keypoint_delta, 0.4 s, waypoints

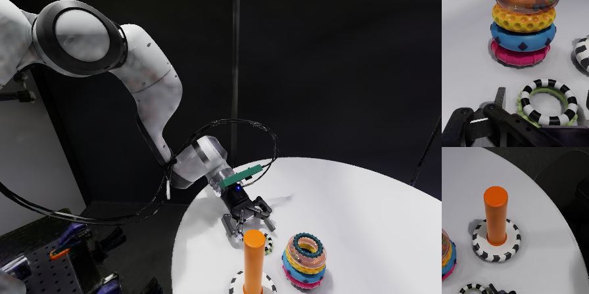R 107 509 411, 52 42 -74, -82 0 -57, 88. Camera 533, -1 47 88, 100 1 0

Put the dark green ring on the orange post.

R510420489500500503500500501
